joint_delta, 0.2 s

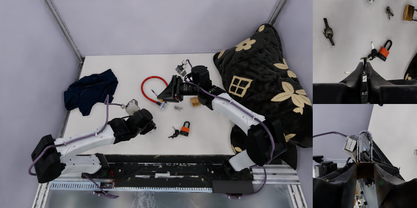R joints 29 87 63 -1 -46 55, 277 18 261, 19 94 -29, 21 -33 -92, 30. L joints -56 67 42 -26 -23 -78, 202 65 131, 64 -26 -72, 29 -78 55, 5. Camera -163 2 965, 50 5 -87, 2 -100 -4

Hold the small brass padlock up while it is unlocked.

R501501506500505503470 L507595499478547645495
